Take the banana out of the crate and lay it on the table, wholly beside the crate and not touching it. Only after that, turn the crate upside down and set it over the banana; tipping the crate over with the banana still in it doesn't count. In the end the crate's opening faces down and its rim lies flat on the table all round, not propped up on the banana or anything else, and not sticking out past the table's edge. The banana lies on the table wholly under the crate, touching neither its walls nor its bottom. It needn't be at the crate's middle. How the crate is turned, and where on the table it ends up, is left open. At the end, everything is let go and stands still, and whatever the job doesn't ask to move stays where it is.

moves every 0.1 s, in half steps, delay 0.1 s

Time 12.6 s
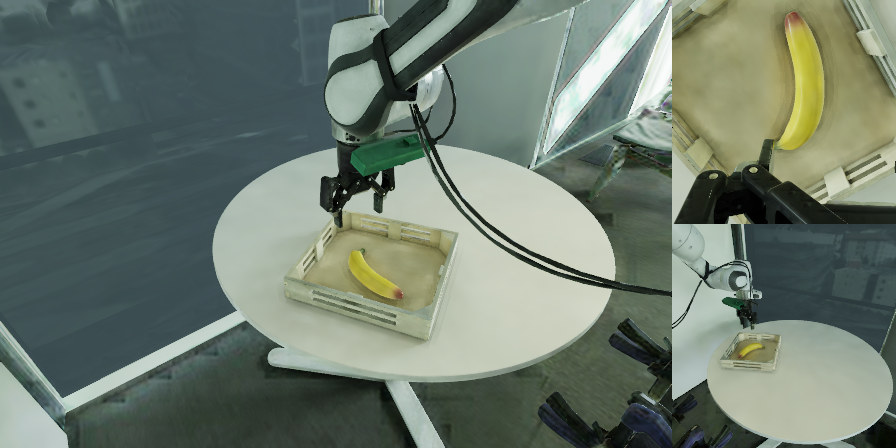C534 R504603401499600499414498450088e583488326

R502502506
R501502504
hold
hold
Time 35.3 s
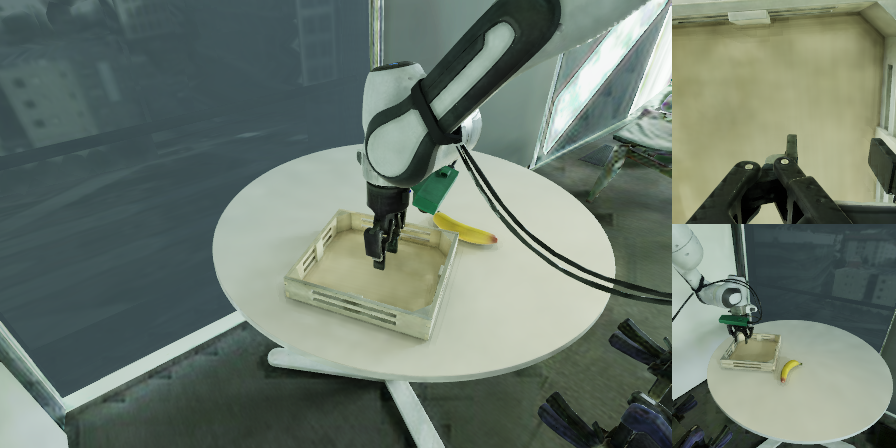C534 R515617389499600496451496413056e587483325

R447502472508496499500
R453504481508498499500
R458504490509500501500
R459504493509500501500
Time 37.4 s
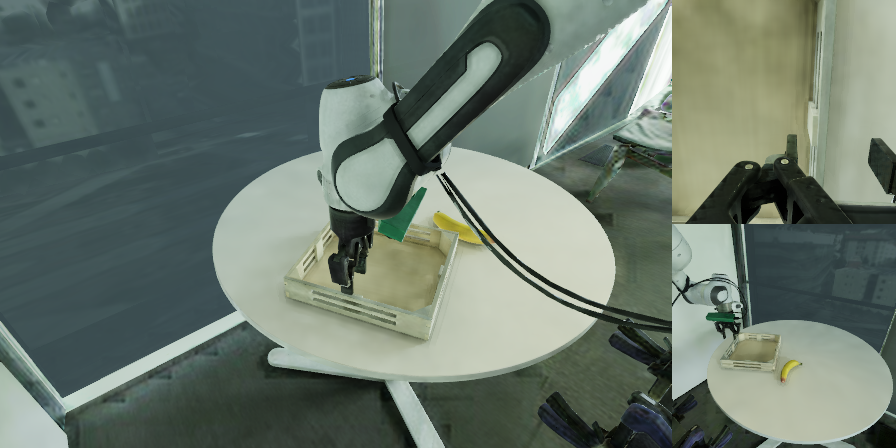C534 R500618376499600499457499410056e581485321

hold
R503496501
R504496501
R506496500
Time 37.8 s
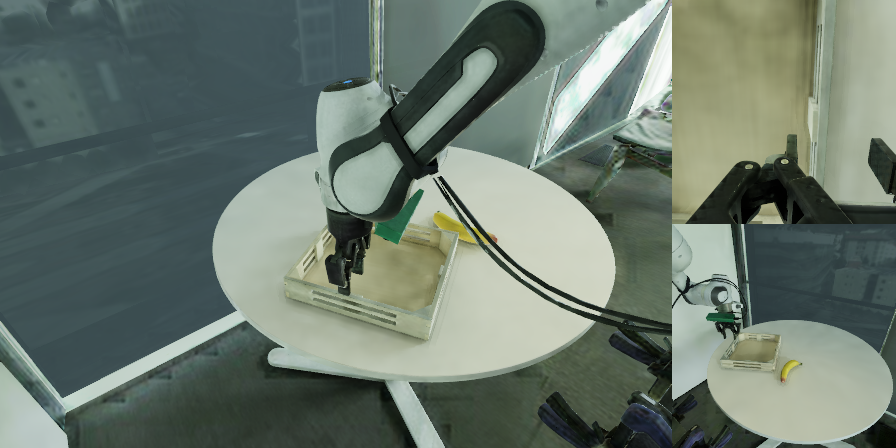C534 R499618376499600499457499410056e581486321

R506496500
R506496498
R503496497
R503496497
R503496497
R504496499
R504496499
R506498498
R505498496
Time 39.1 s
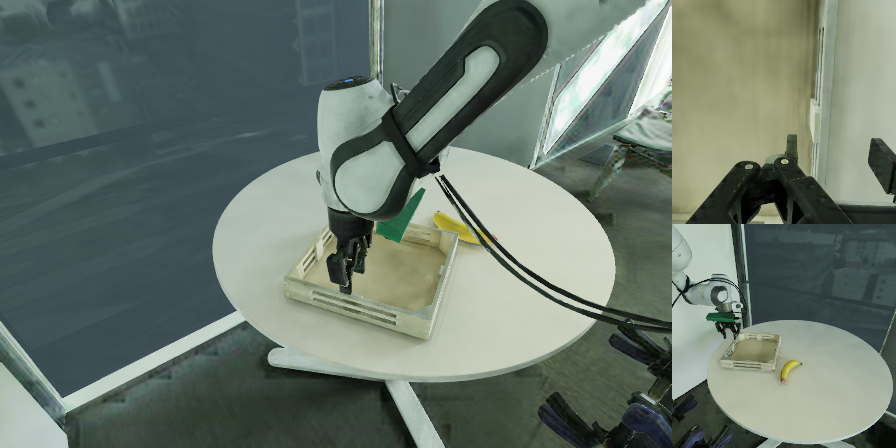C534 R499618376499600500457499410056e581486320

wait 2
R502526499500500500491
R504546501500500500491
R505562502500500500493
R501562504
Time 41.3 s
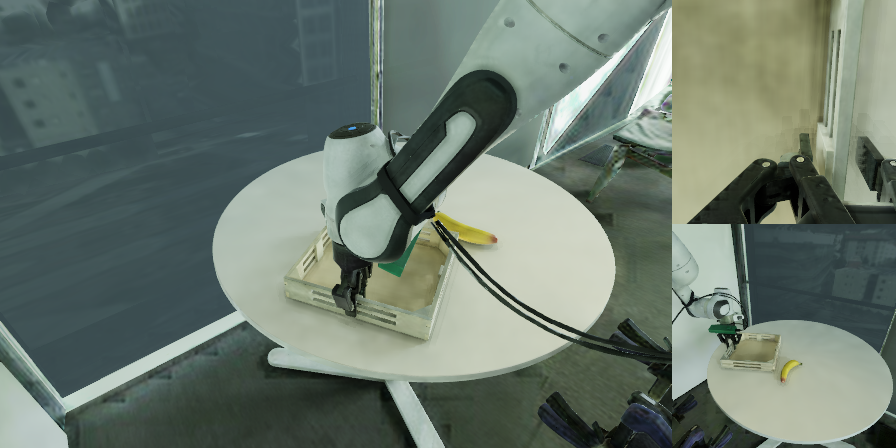C534 R500634376499600500457499410039e576495324

hold
R503496497
R503494497
R503496497
R503496497
R503496497
R503496497
R503496497
R503496497
R503496497
R503496497
R503496497
R503496497
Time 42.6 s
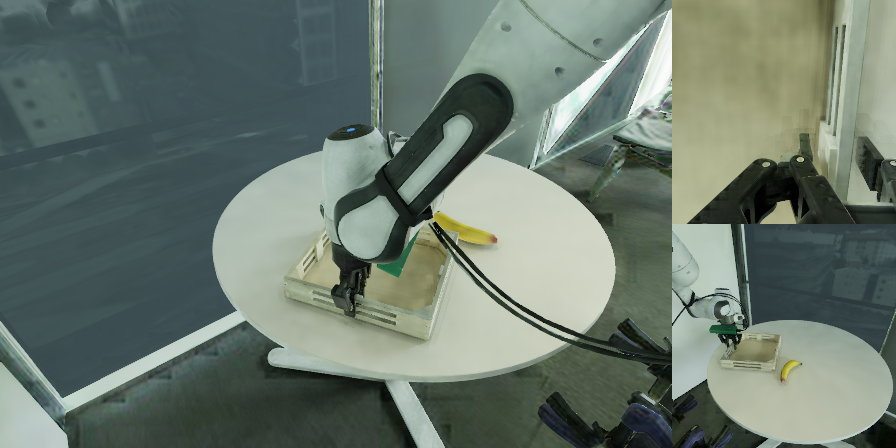C534 R500635377499600500457499410039e576495324

R503498497
R503500497
R503500497
R503500497
hold
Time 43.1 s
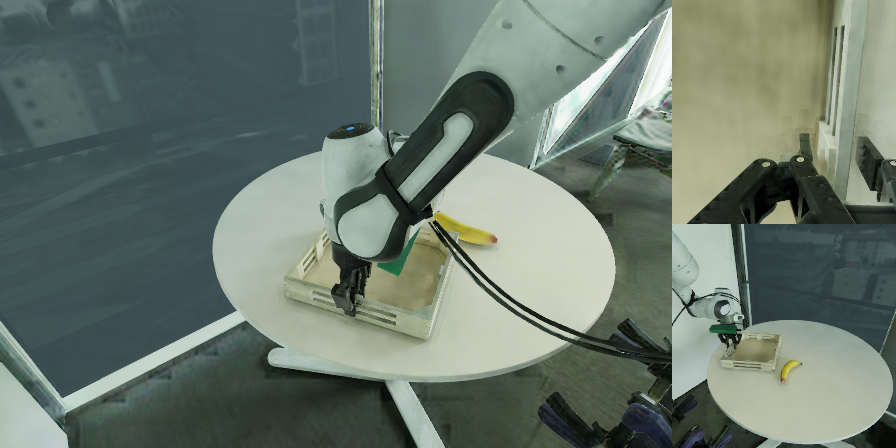C534 R500634376500600499457499410039e576495324

hold
hold
hold
hold
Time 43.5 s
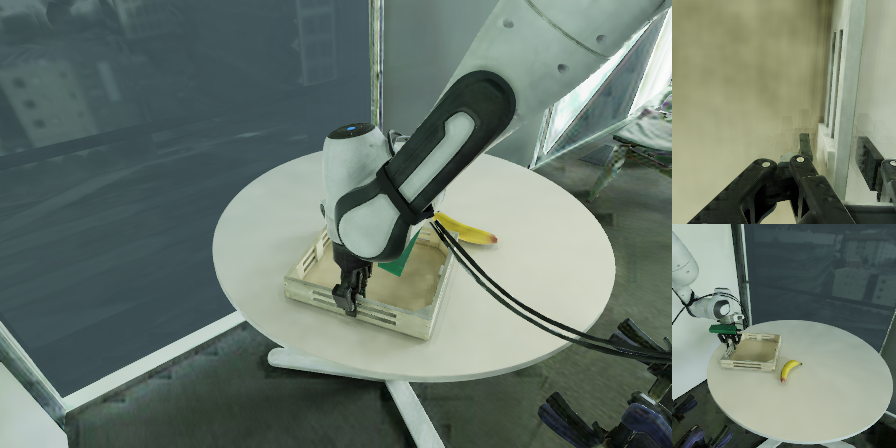C534 R501634376500600499457499410039e576495324

hold
R498502501501502502460
R498502501501502502460
R498502501501502502464
R498500501501502502474
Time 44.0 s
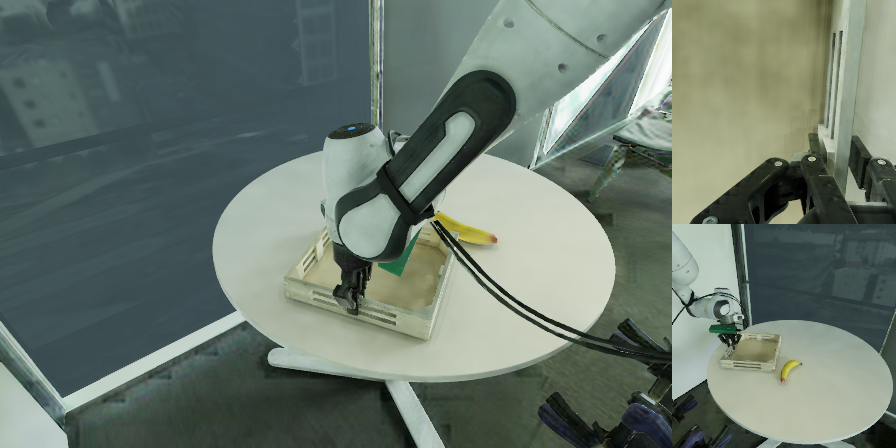C534 R501634376500600499457499410021e576495324

R496500501501500502483
R496500501501500502484
R496500501501500502484
R496500501501500502484
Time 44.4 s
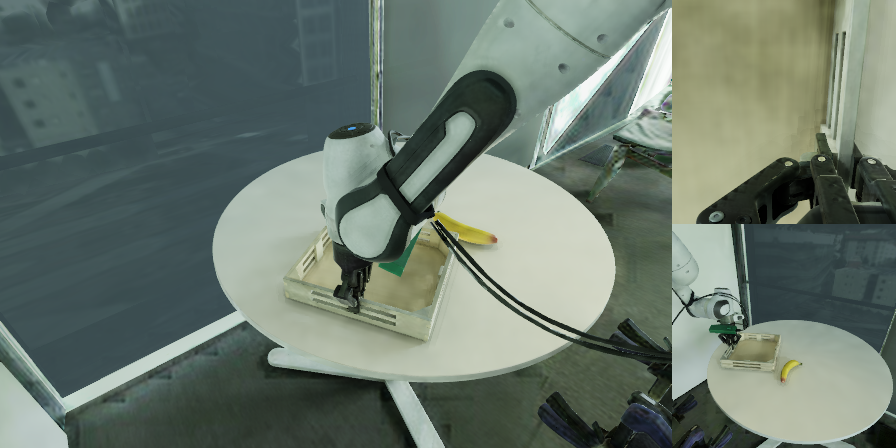C534 R501634376500600499457499410015e576495324

hold
hold
hold
hold
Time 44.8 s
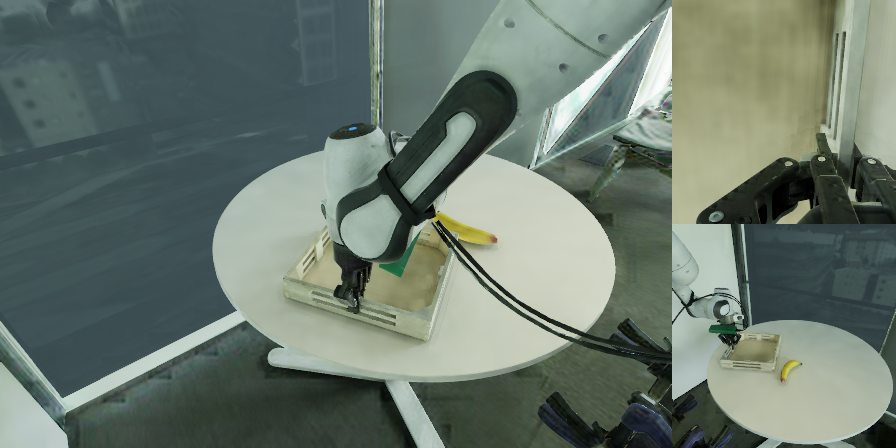C534 R501634376499600500457499409015e577494324

R499470504492500503490
R500440506488502507490
R499402515476504511490
R502370523467504514490
R497354537459508517490
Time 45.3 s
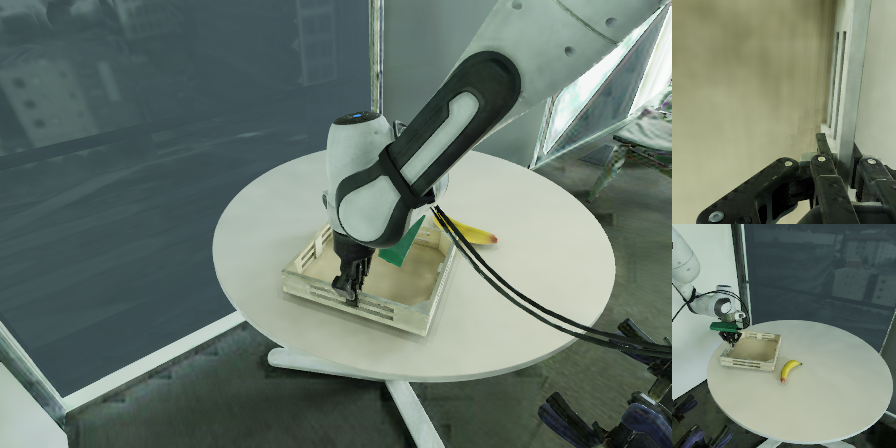C534 R500629377496600495456493411015e580492326

R488352549456512520490
R478364561457518522490
R469378568458520526490
R463392575459524528490
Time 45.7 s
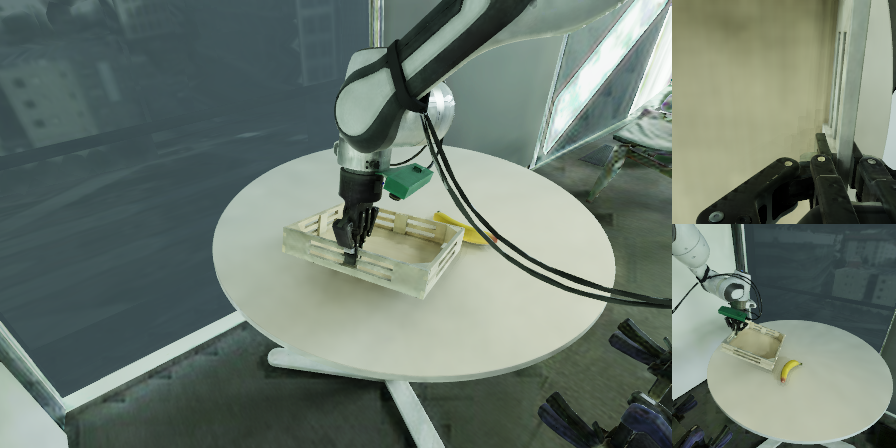C534 R500609385485596477449472418015e589487332

R460402578461526527490
R461412586462528529490
R462420590464530530490
R468424594467532531490
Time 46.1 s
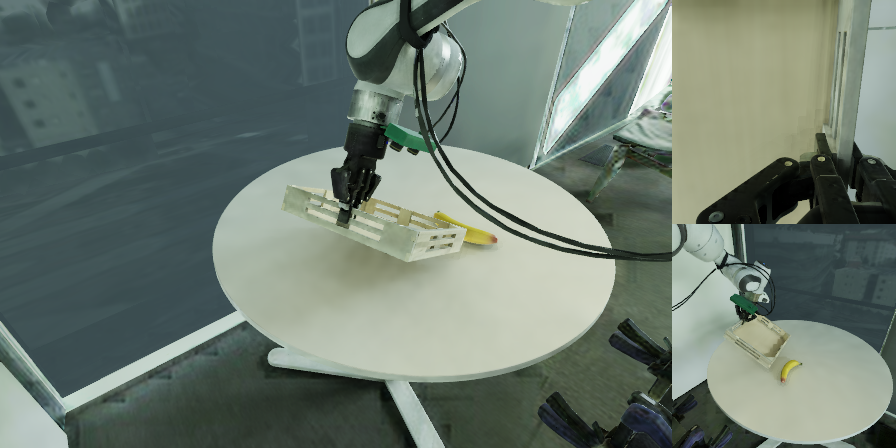C534 R497595396469588465443453433015e595490338

R475426596467534531490
R483426595467536533490
R491426593469536532490
R502428589470536534490
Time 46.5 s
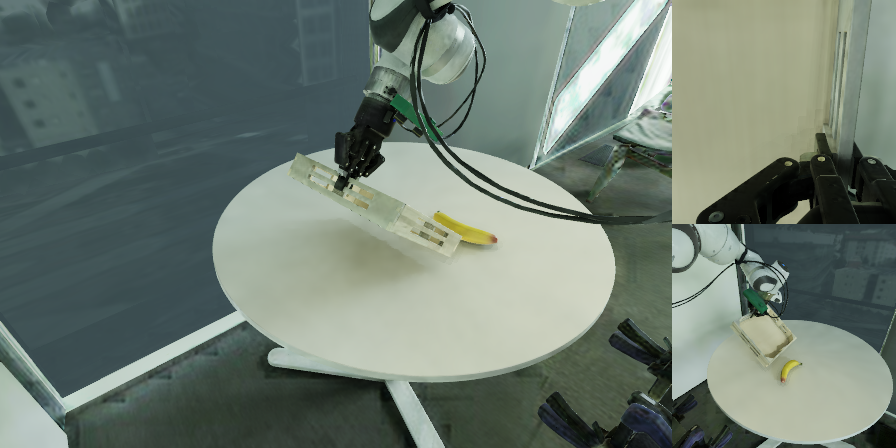C534 R496586410450577462440437451015e600495345

R509430584472536536490
R504444558478524527490
R512446557481524530490
R517446560482528532490
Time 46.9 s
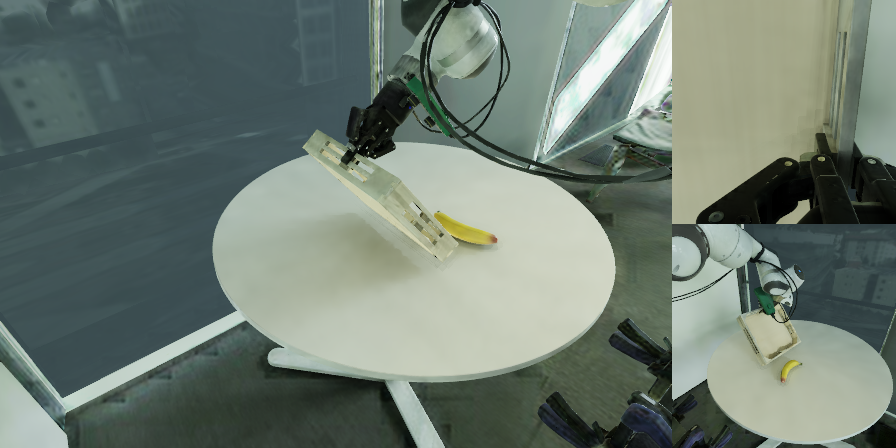C534 R500580422433565464443424469015e606497349

R510454545487522528490
R528456547488524532490
R539454548490526536490
R554450549489530540490
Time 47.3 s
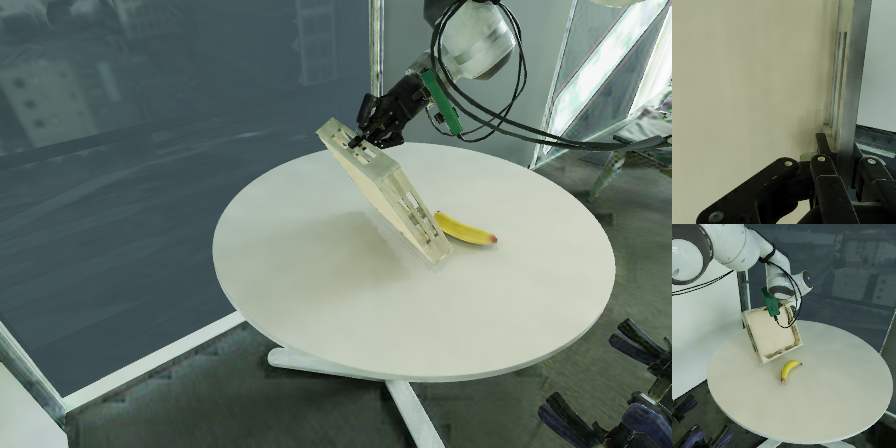C534 R503575429422554470449416482015e612497352

R572448546488530545490
R558454530493522534490
R563454522495520534490
R566454517497520537490
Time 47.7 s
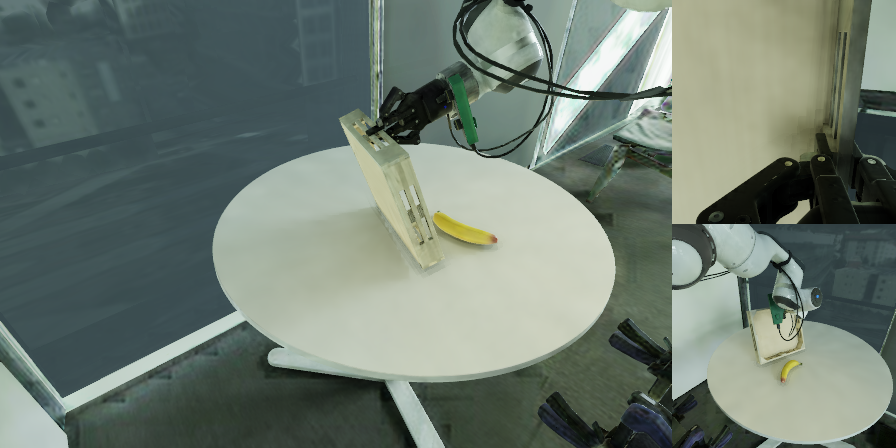C534 R513573437410538479462408494015e621496354

R550454509497516533490
R558460507499514532490
R556464503499512532490
R556464501499510532490
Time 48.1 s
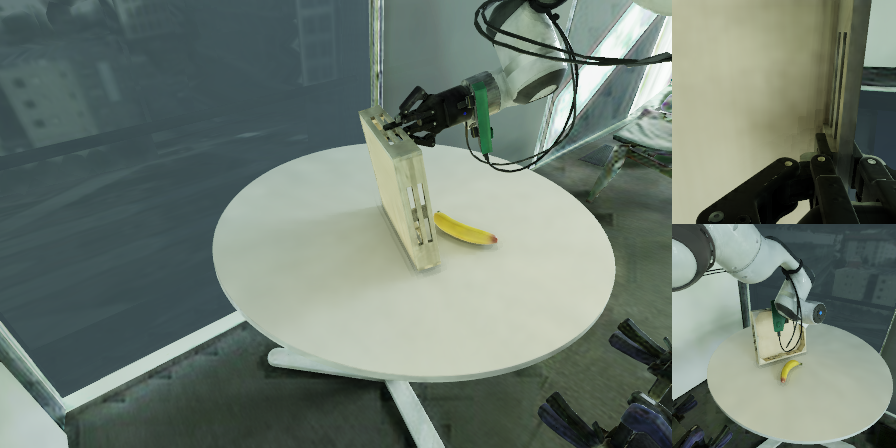C534 R521572440404526487474403498015e628494354

R551464501498508530490
R538466499498504524490
R528472501499502522490
R519478500500502519490
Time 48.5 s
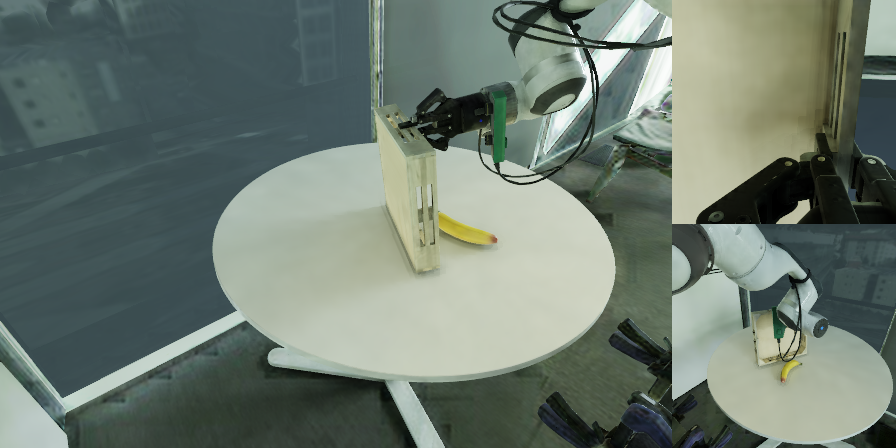C534 R529571440402517491483401500015e634494354

R513482502500502519490
R514484503500502519490
R515488505499502520490
R517492507499502520490
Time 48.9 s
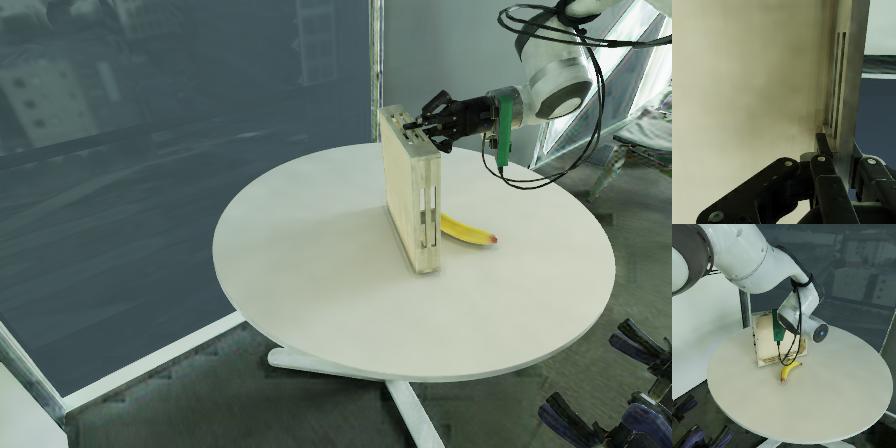C534 R531572440401514492486401500015e635494354

R517496507499502520490
R511496507500502517490
R506496506499502515490
R502496506500500513490
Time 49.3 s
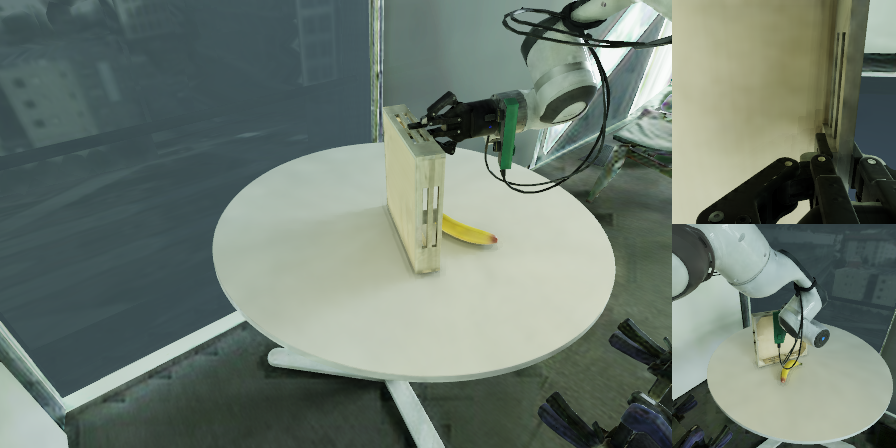C534 R533572440401510492490400500015e637495355

R499496504500500511490
R499496504500500511490
R499496504500500511490
R499496504502500510490
R500496506501500508490
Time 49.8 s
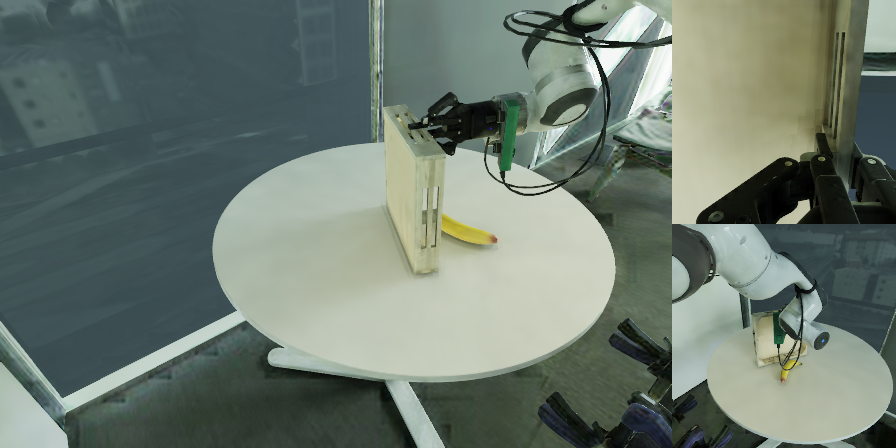C534 R533572440401507492492400501015e637496355

R498496507
R498496507
R498496505
R498496505
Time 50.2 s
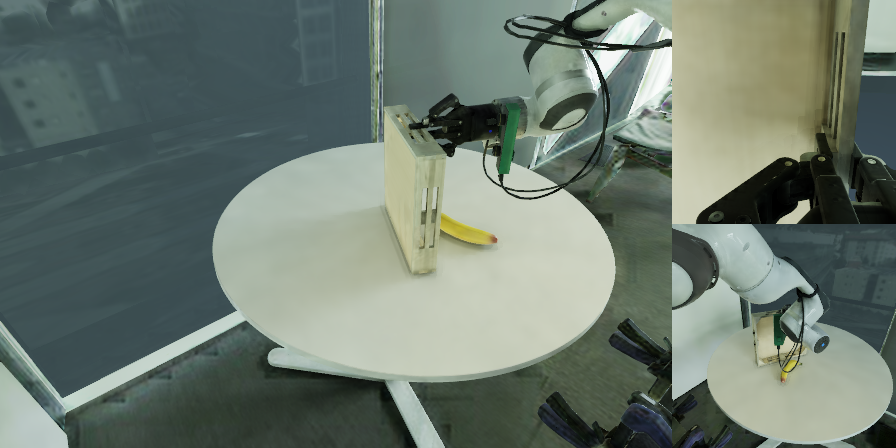C534 R533572440400504492496400501015e638497356

R497496503501500497533
R497496503501500497533
R499496503501500497533
R500500500501500497524
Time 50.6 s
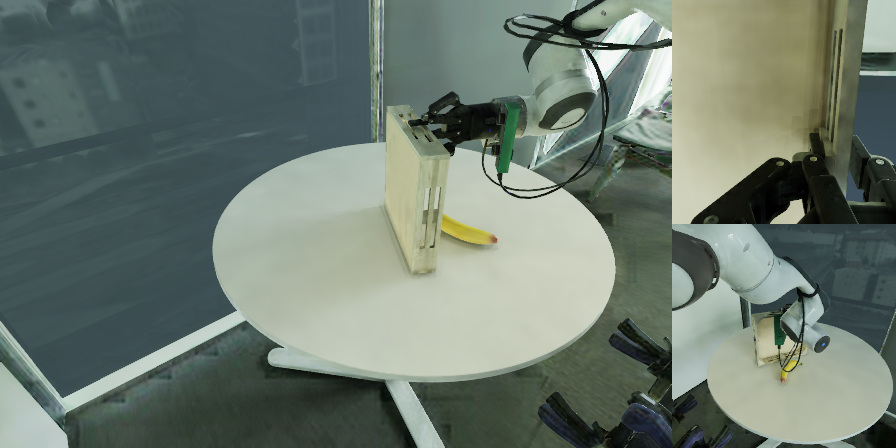C534 R533571441400504492496400500029e638498356

R501504497499500498515
R503506497499500496506
R503506497
R503506497
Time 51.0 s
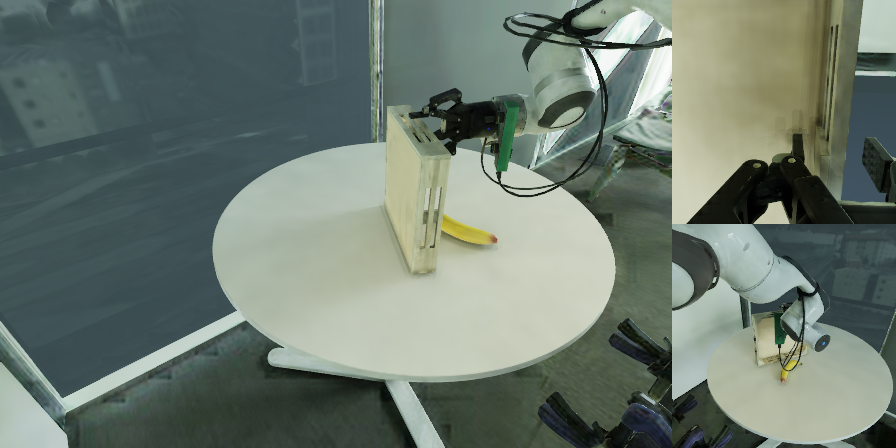C534 R533571441400504492496400500049e638498356

R503506497
R503506497
R503506497
R501504496
R501502496
R501504496501500485519
R502504495502500471519
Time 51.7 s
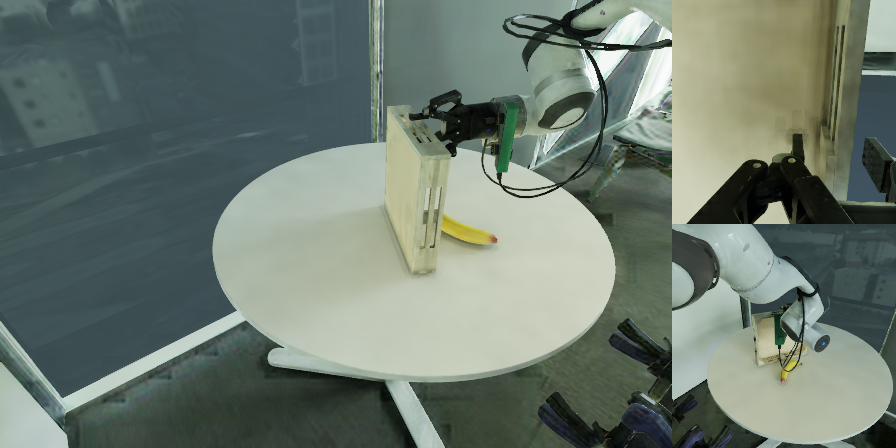C534 R533572441400505493495400500050e637497356

R502504493502500459532
R501500491504498452523
R502500489504498445518
R504504488503498444509
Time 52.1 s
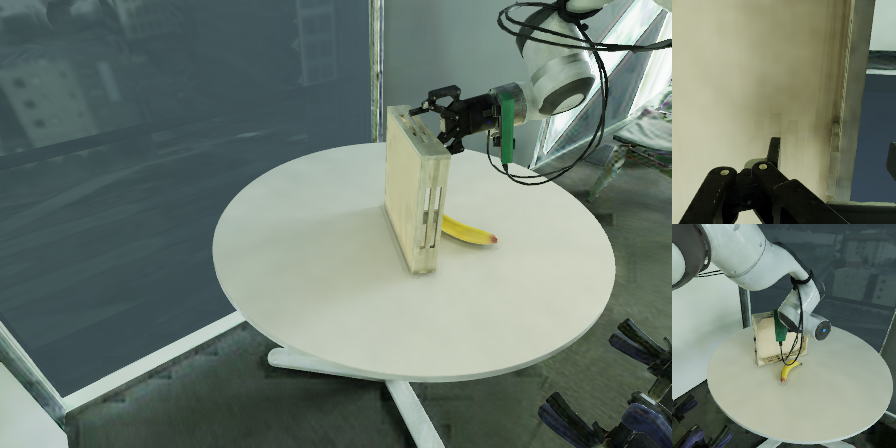C534 R533573442403523493477403498082e633492353

R506508487503500444500
R506512487503500444500
R508514487503500444500
R508516487500500442500
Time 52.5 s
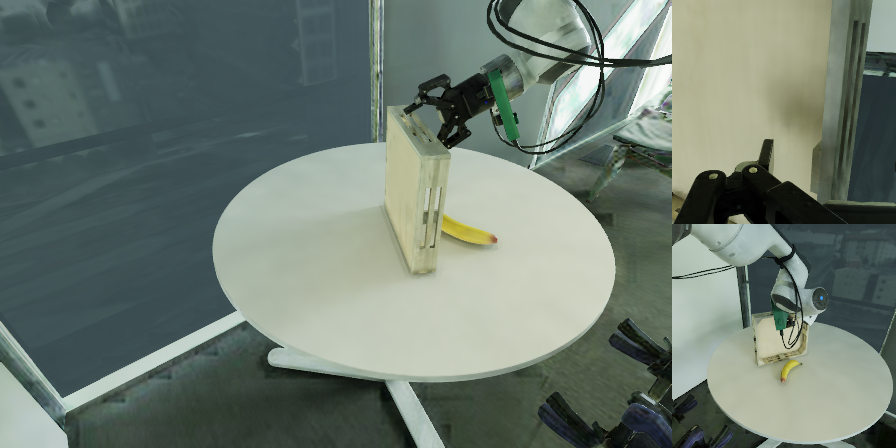C534 R533574441413549494451413496088e626484347

R508516487500500442500
R507518489503500444500
R505518492503500444500
R502518495503500444500
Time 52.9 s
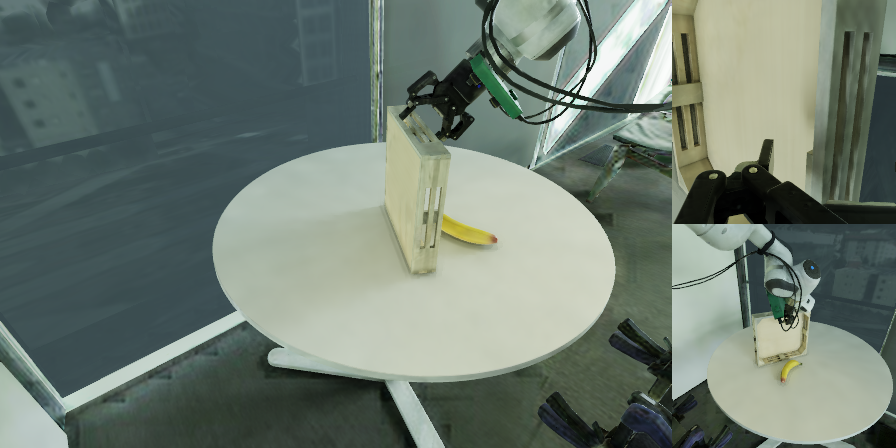C534 R534575440431572495428431494088e619479341

R501518497503500444493
R501518502504502445493
R500520500502500446490
R502522499499500445495
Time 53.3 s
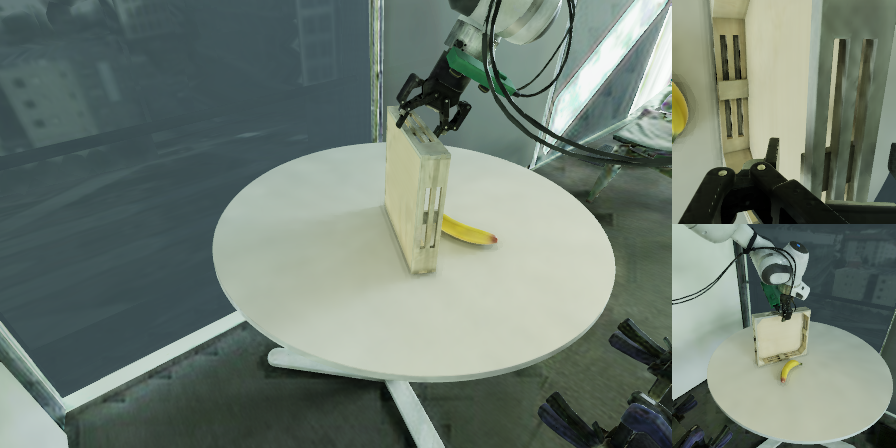C534 R535576439454589498411454493080e611478338

R502522499498500460500
R499522504497500475500
R500526506495498487500
R504528505493498492500
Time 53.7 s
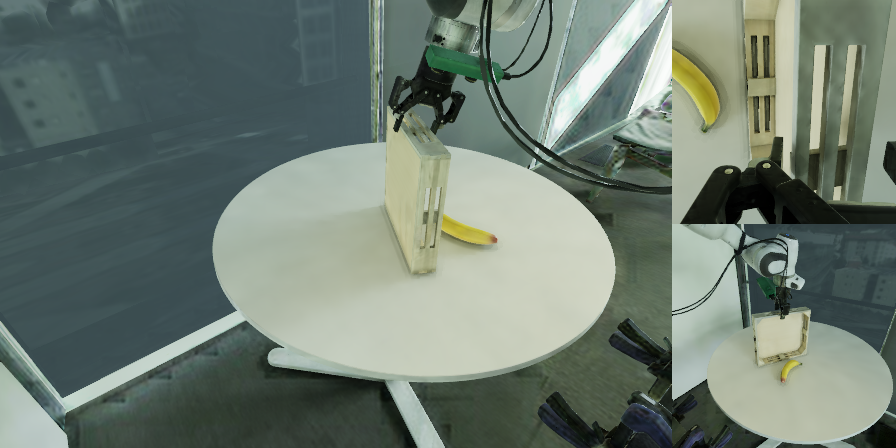C534 R534575439471596501405471493075e606478335

R501526504494498494500
R498524501494498496500
R496520501495498498500
R494514500
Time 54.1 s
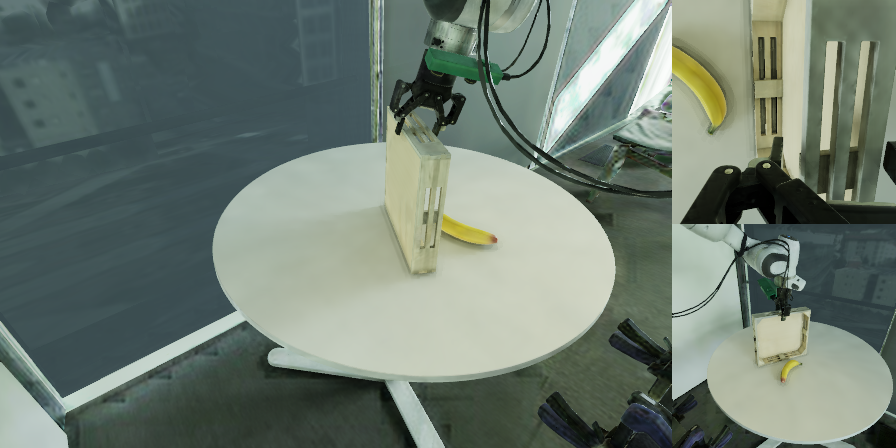C534 R536577439473596499404473493075e605480337

R496506499
hold
R497496499
R499496498
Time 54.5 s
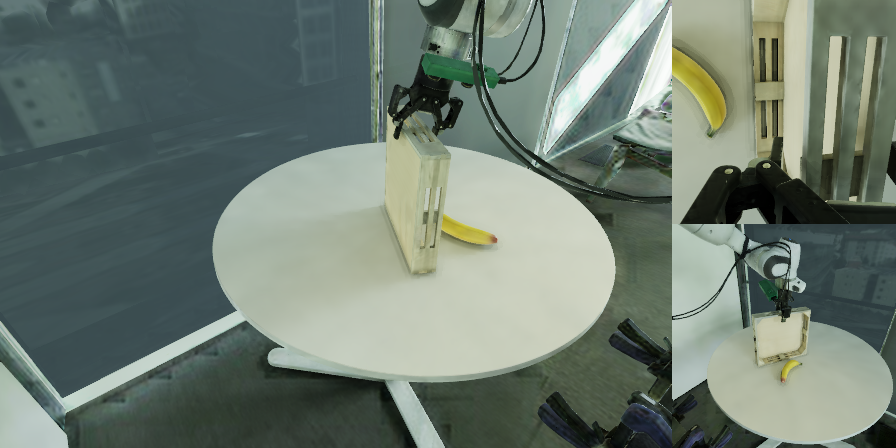C534 R535579440474596498404474493075e604482338

R501496497
R503498497
R503500497
R503500497
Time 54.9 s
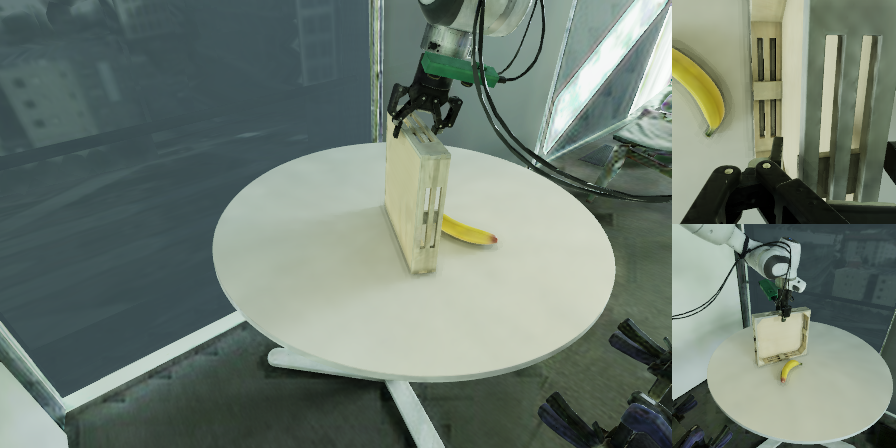C534 R535579440473596498404473493075e605482338

R502500495
R501500496
R502500495
R503500497
R503500497
R503500497
R503500497
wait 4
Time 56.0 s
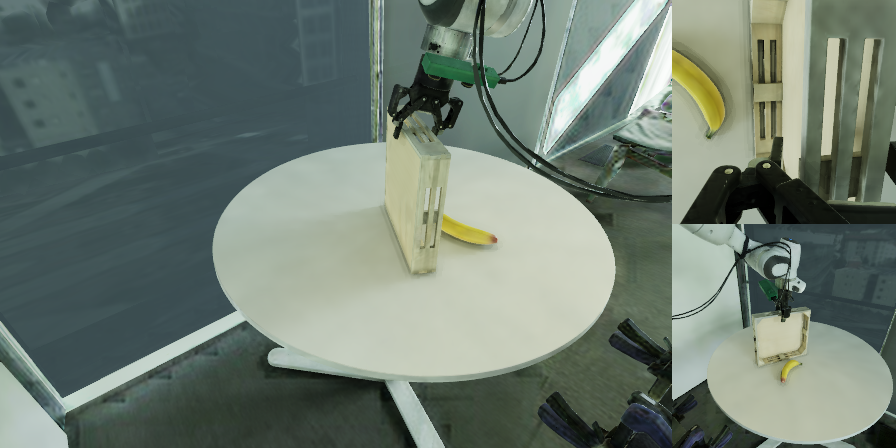C534 R535579439473596497404473493075e605482338

hold
hold
hold
hold
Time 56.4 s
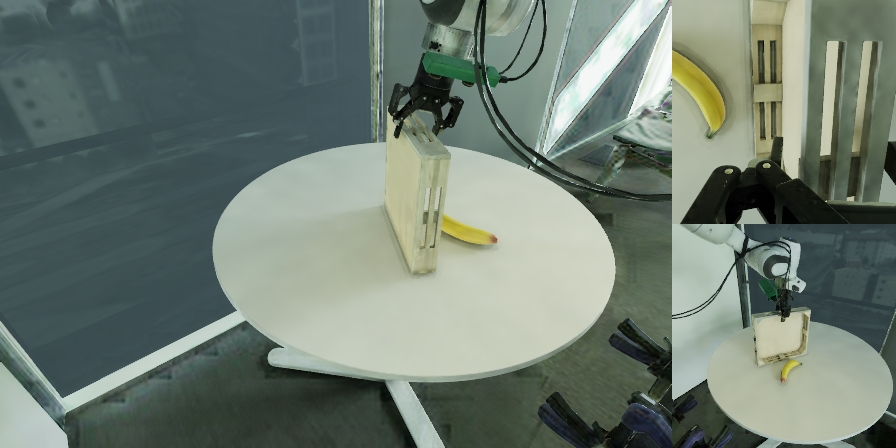C534 R535578439473596497404473493075e605481338

hold
R523500504502500499490
R547500506502500499490
R573502508501500502491
R588502508500498506500
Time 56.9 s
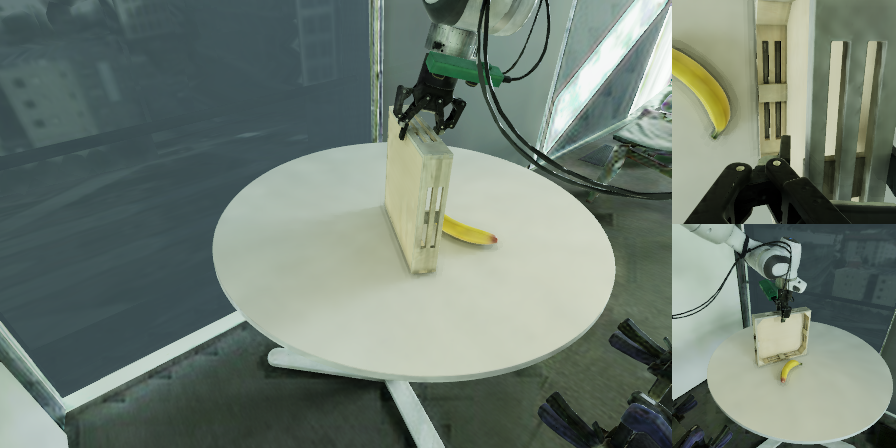C534 R538579439474596497404473494065e606480338

R596506508500498519500
R596508506500498530500
R568506501500498530500
R566510500499498532500
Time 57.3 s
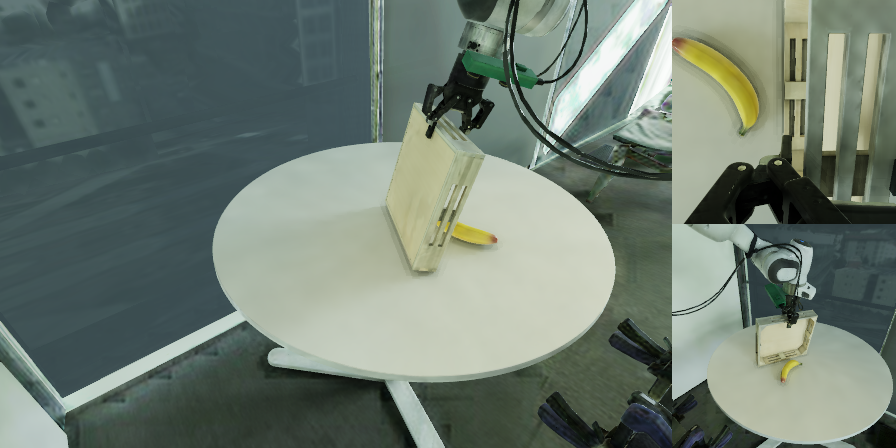C534 R553580441467595497406467494063e613477337

R559514500500500534500
R551514501500500534500
R558522502500500534500
R562528505500500536500
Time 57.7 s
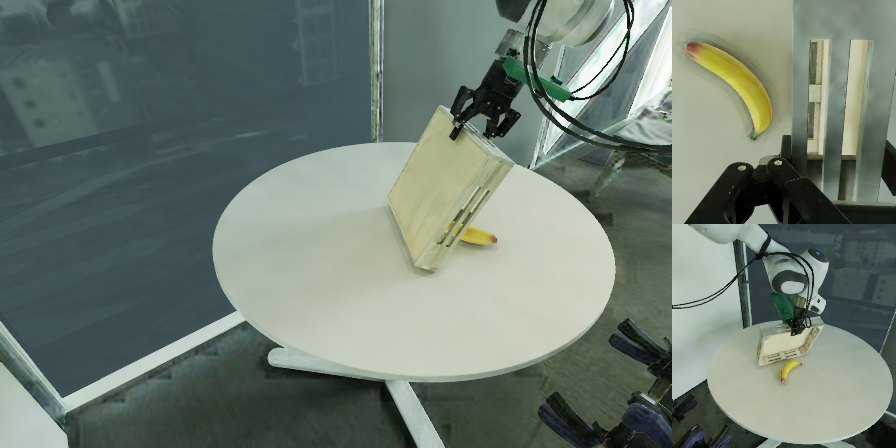C534 R565583441455589495411454494063e621475338

R555528506501500533500
R554536508500500536500
R550544509499498539500
R543544512499498539500
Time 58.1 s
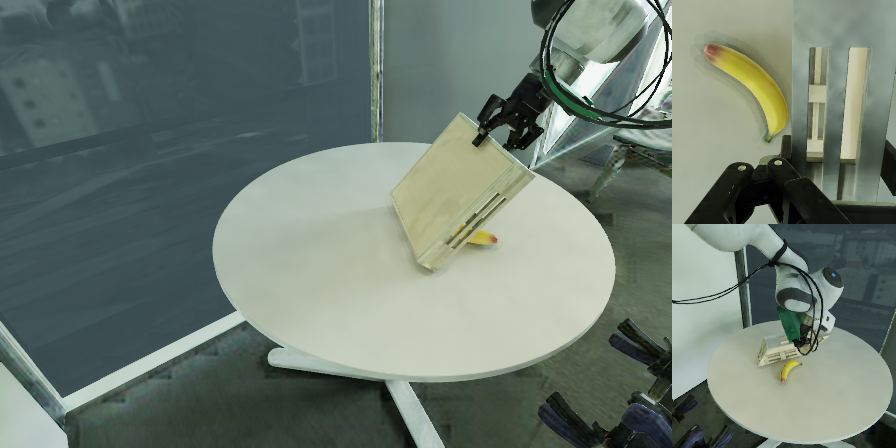C534 R577588441443582495418442495063e628476341

R542552517499498539500
R541556519500498540500
R534552524500500540500
R530556530500500542500
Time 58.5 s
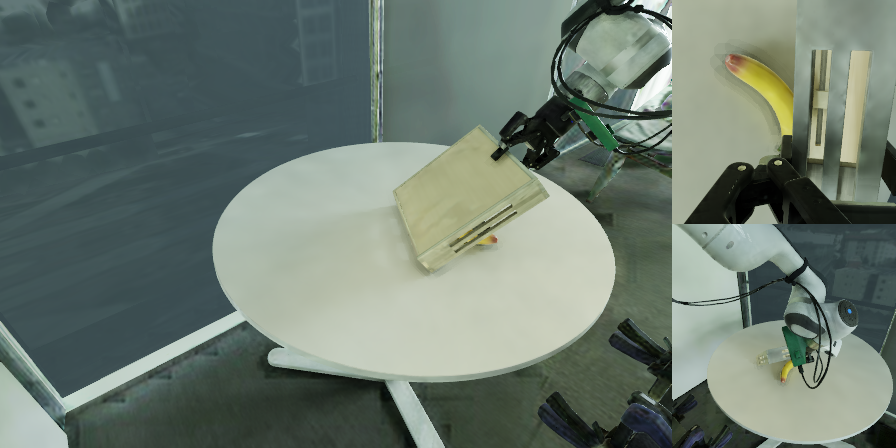C534 R586598439431572493428431496063e636481345

R527562535502500542500
R523558539502500540500
R519568540503500533508
R512572540503502526508
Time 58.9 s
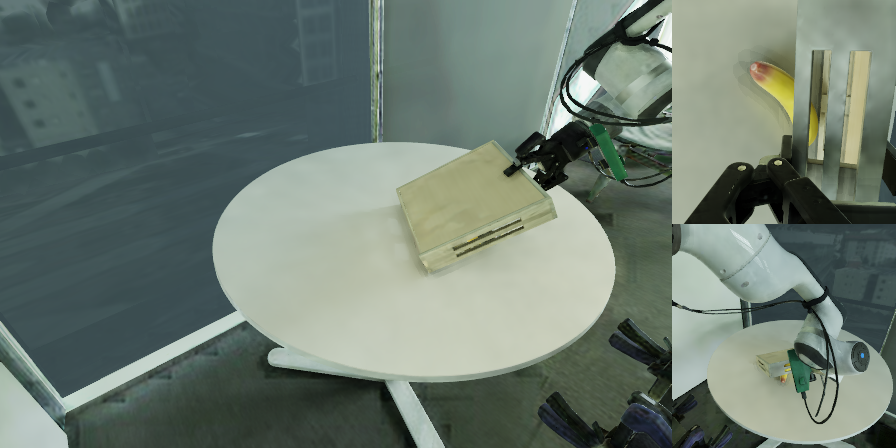C534 R593608439421561492439421498064e643490352

R504562541506502521505
R497556539506502517505
R492548537505500515505
R491540535505500513500
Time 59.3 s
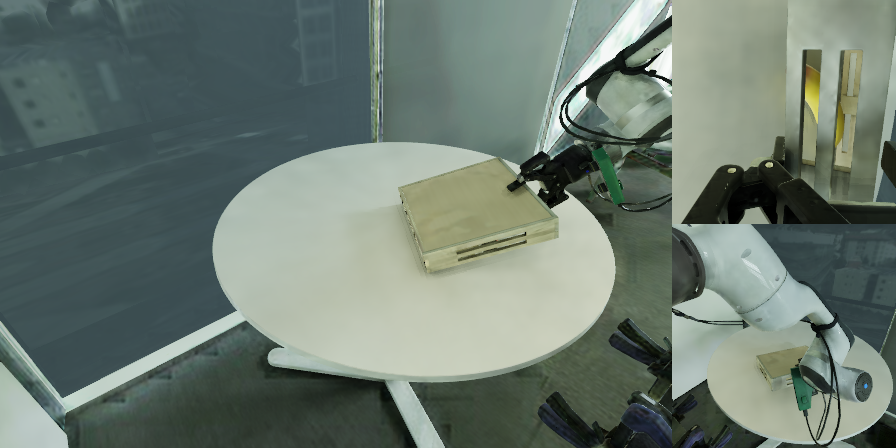C534 R597619439418556492444417498075e647500356

R491530535504502511500
R493524532506502511505
R492520531506502511505
R491516529505502509500
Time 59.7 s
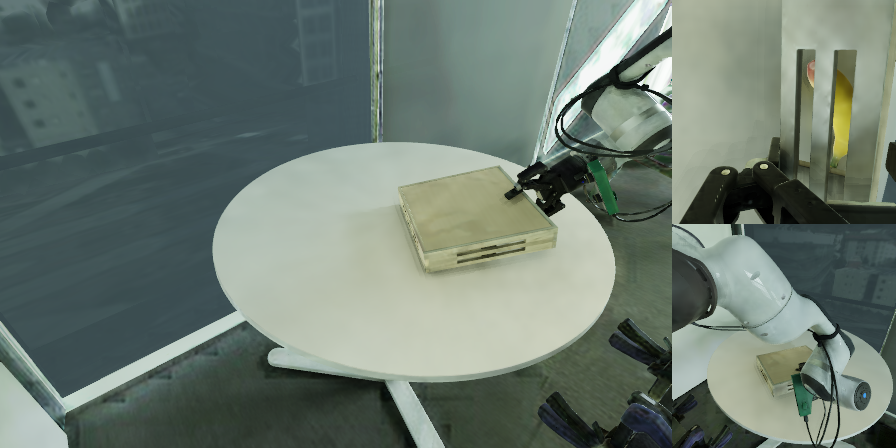C534 R596625440417555491444417498080e647505359

R491514529505502509500
R491514529505502509500
R491516529505502509500
R491516529505502509500
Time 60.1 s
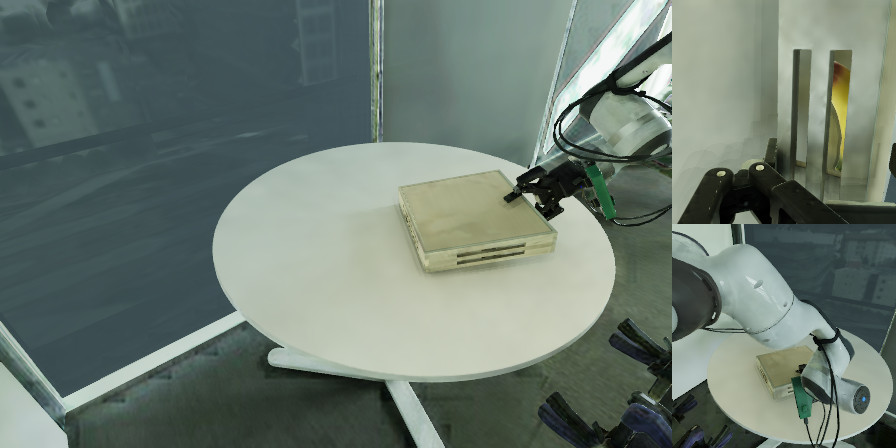C534 R596628440417555491445417498082e647508359

R491510529505502509500
R492506526505502509500
R492500526505502507500
R492496526505502507500
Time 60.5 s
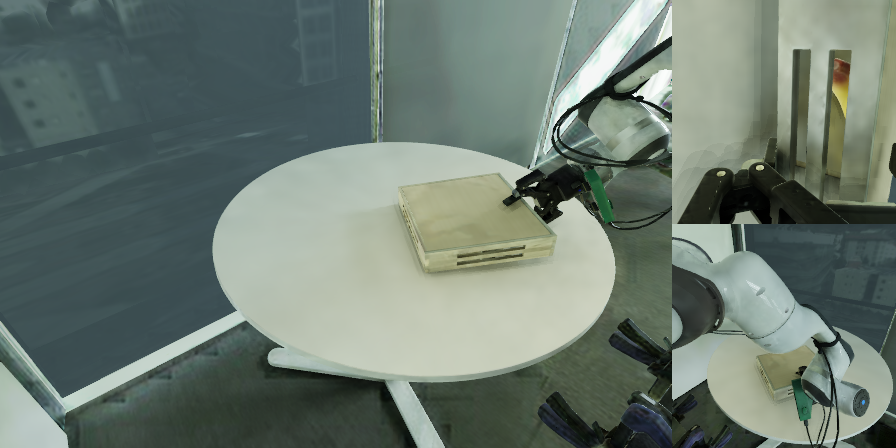C534 R596630440417555491445416498082e647510360

R492496526505502507500
R492496526505502507500
R491496522505502507500
R493498515502502506500
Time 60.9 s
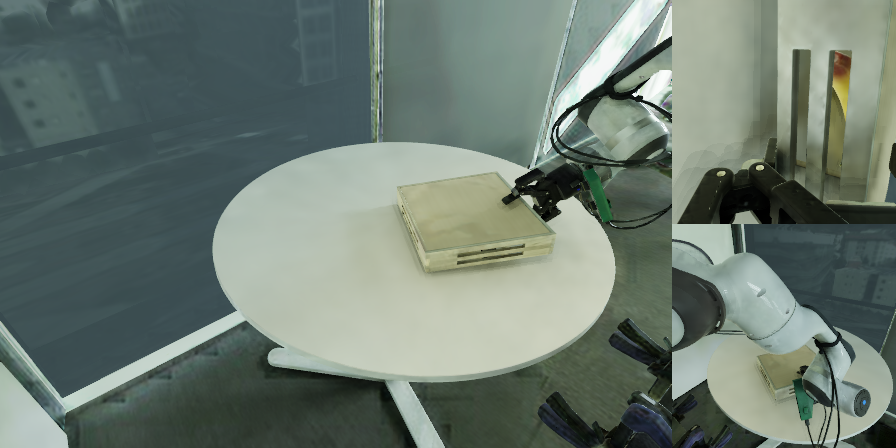C534 R596630442416554492446416497082e647511360

R496500508
hold
hold
hold
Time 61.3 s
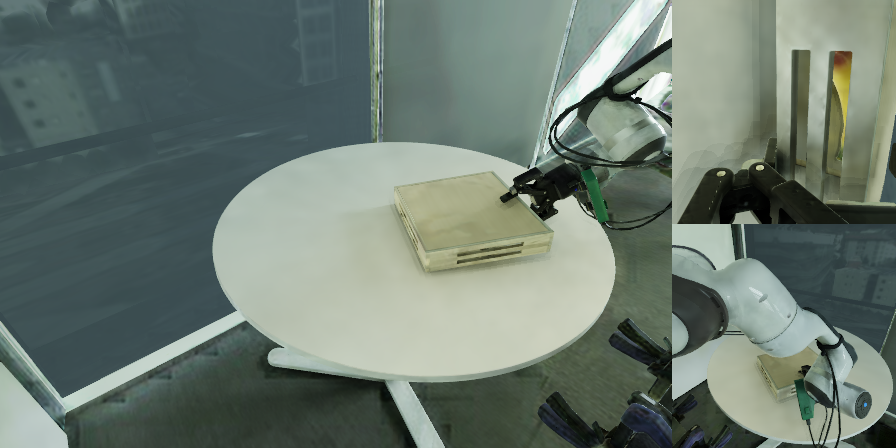C534 R595630444415552494448415497082e647512361

R501498496
R501498496
R501498496
R501498496
R501498496
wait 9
R513498500
